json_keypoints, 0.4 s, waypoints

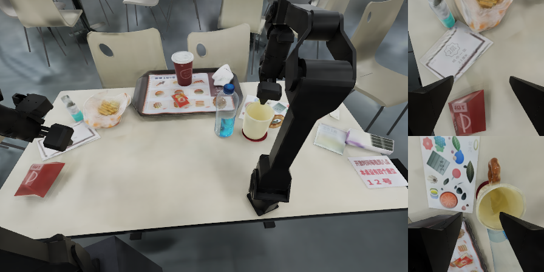R 259 -367 138, 1 0 -100, -82 57 0, 55. L 351 252 107, 34 -18 -92, -60 -80 -6, 86. Camera -126 -2 547, 58 -24 -78, -38 -92 0
{"right": {"points": [258.1, -366.8, 258.4, 289.7, -388.2, 138.6, 228.0, -345.0, 138.3]}, "left": {"points": [309.8, 273.7, 218.1, 319.4, 209.4, 104.2, 382.5, 294.2, 110.8]}}

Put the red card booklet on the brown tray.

{"right": {"points": [257.8, -366.6, 258.3, 289.8, -388.4, 138.6, 227.7, -344.8, 138.1]}, "left": {"points": [213.6, 376.0, 185.6, 228.3, 308.7, 74.0, 276.1, 403.3, 73.5]}}
